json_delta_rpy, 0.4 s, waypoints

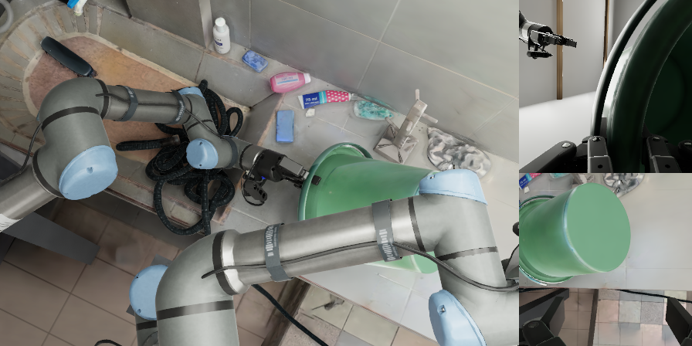R 269 -820 595, 25 6 -97, 0 -100 -6, 87. L 389 -510 239, -9 -86 50, -5 -50 -87, 26. Camera 23 -497 1535, 24 9 -97, 42 -91 2

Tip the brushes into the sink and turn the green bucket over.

{"right": {"position": {"x": 0.0, "y": 0.0, "z": 0.2}, "rotation": {"roll": 0.0, "pitch": -0.1, "yaw": 0.0}}, "left": {"position": {"x": 2.6, "y": 20.5, "z": -16.0}, "rotation": {"roll": 3.4, "pitch": 0.0, "yaw": -0.1}, "grip": 0.00}}
